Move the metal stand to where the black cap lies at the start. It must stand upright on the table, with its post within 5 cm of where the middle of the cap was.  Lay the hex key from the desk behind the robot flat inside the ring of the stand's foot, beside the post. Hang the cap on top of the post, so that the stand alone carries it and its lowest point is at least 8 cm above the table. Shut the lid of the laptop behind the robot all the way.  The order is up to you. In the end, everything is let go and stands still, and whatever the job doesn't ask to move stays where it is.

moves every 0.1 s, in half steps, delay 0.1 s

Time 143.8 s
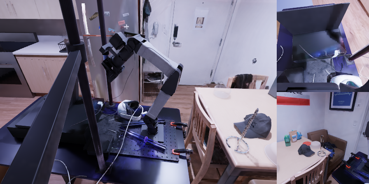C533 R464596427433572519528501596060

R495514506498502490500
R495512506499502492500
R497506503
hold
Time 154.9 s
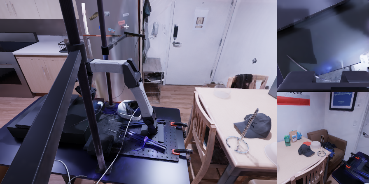C533 R430641426476597503547509588012

R558462461487504502505
R560468459487506502505
R572476451486506498500
R554470460489504504500
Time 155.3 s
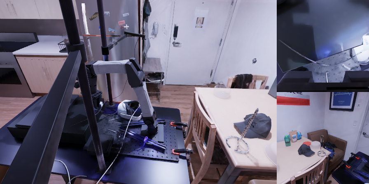C533 R441644421487599497551510586017

R547478461490504505500
R546490463490506505500
R553504461489506504500
R531494471491504511500
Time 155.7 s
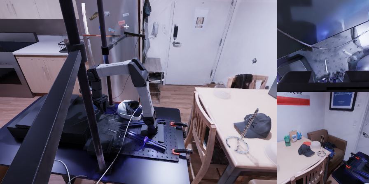C533 R453649415498600491553508584017

R510506480495504517500
R492520485497504524500
R491536486499504526500
R478524492501502530500
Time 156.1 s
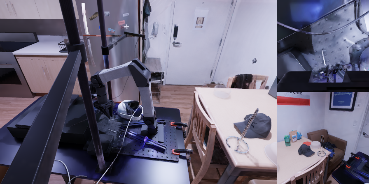C533 R462658412506599487555507583017

R462518498502502534500
R451510502504502538500
R451510502505502537500
R453506502504502535500
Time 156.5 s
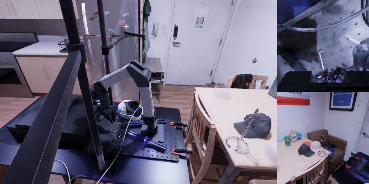C533 R463665411506599487556508583017

R453500502504502532500
R452494503504502532500
R455492503502502531500
R458492503503500530500
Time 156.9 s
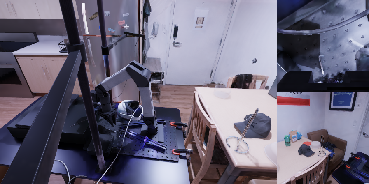C533 R463669411503599487556509583017

R459492501502500528500
R458492503502500528500
R458488503503500527500
R458484503502500525500
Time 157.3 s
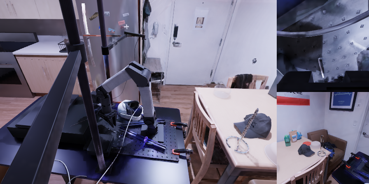C533 R463671410503599488555509583017

R458480503502500525500
R460480503500502524500
R460480503500502524500
R462480501501500523500
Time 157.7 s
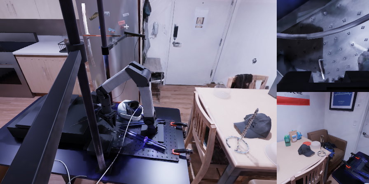C533 R462672410501599488555510583017

R466480502501500520500
R475480502501502517500
R482482503502502513500
R489488501502500507500
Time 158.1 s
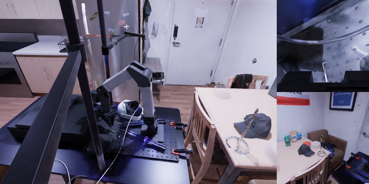C533 R458670411492599488555514583017

R496496502
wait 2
R498510499498502499500
R498516499
R497522497500504497500
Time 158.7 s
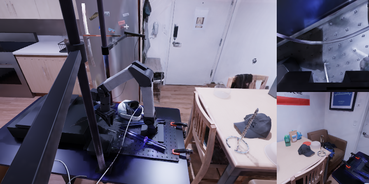C533 R458669411490599488555515582017

R501522498
R505528497498504493500
R508534497498504490500
R511538496498504490500
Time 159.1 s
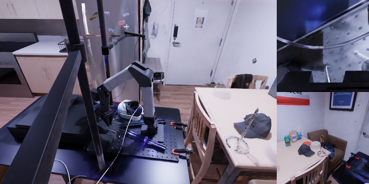C533 R456670411488599489556516582017

R512540495496504489500
R514534496498502490500
R514528496498500490500
R517524496498500490500
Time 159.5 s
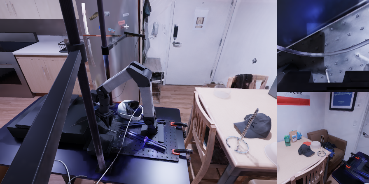C533 R455672411489599489557516581017

R517522496498500490500
R518524495498500490500
R518524495498500490500
R517520496498500490500
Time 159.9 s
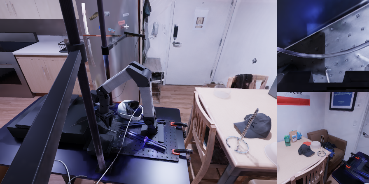C533 R456674411490599488557515581017

R510510498
R503502500
hold
hold
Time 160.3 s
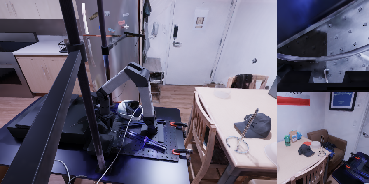C533 R457675410493599488557514581017

R502506501
R502510501
R502512501
R500516500
R499518502
R496514502
R496516502
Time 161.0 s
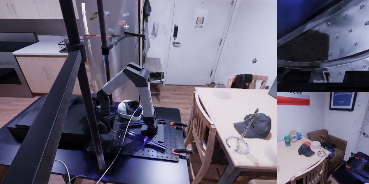C533 R458678410494599487558514581017

R496516502
R496514502
R496516502
R495516503
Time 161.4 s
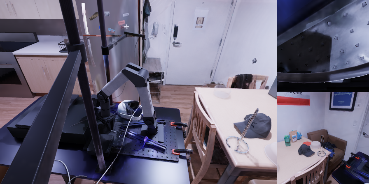C533 R458679410494599487558514581017

R500500500500500500500
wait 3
R500504500
R500508500
R500508500500500500483
R500508500500500500483
R500506500500500500495
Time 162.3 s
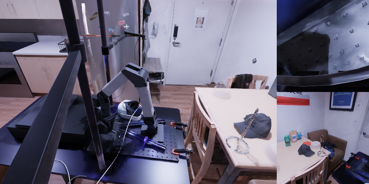C533 R458680410494599488558514581002

R500506500
R499506502
R500506500
R499472502
R500436503
R499398504
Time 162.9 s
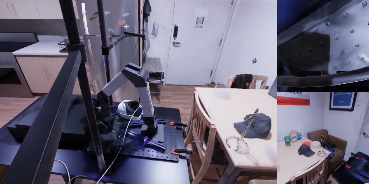C533 R458679410495599487558513581002

R496366507
R496340510
R511332509
R524376503
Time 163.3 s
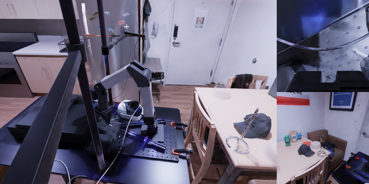C533 R454660411491599488557515581002

R534424501498498493499
R540460497498498490499
R533472499498498493499
R521472503
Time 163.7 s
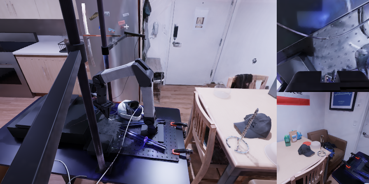C533 R456654411493599488558514581002

R514474505
R510474504
R503478505
R497484503
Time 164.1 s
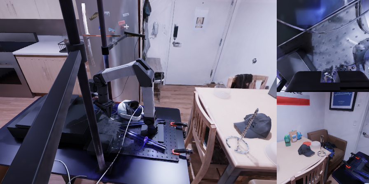C533 R458652411495599487557513581002

R496494502
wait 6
R510486519510512504499
R523470541522524506499
R534456559530536508499
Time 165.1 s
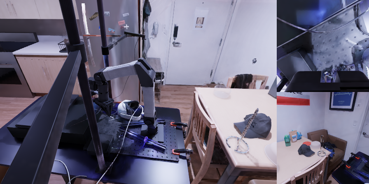C533 R458649412491599489559514580002

R544454568536542505499
R551466572533548499499
R554478572528552495499
R554488574521556492499
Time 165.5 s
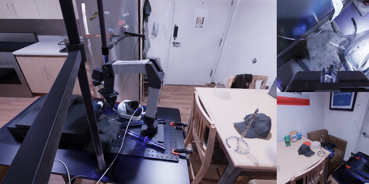C533 R463640423483598507573508567002

R553494573516556490499
R550500570509556489499
R547502568508556491499
R544502565505556491499
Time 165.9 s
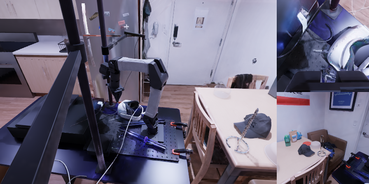C533 R470639434488598515589504545002

R542502564504556493499
R541502563501556493499
R541504563501556493499
R544508559498556493499
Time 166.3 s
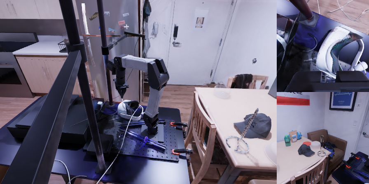C533 R476638444493598519598504518002

R546512556497556492499
R550512555497556492499
R552512553497554492499
R555510553495556493499
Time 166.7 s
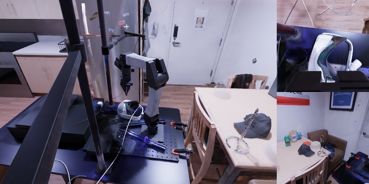C533 R483638453498598519599504490002

R556510552494556492499
R558510549494556492499
R562512544494554492499
R566512540495554493499
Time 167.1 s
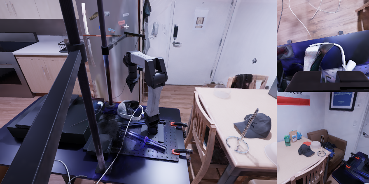C533 R491638461503598517594504465002

R568512538494554495499
R568512535494556495499
R569512534494556495499
R570512529492556493499
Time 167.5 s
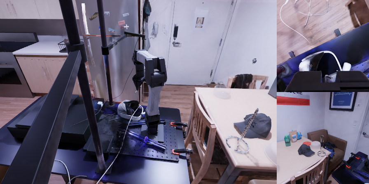C533 R502638467506599515581504441002

R573512526491554495499
R575512523493554496499
R578514520493554496499
R578514515493556496499
